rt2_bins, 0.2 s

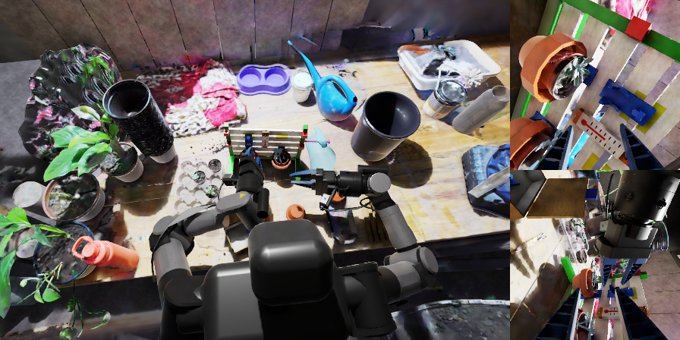R 382 -128 179, 24 95 -19, 24 13 96, 38. L 496 3 176, 88 -13 -45, 46 43 78, 48. Camera 19 30 1137, 39 -2 -92, -9 -100 -2

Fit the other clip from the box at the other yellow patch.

0 128 128 128 128 128 128 158 128 127 127 164 136 86 134
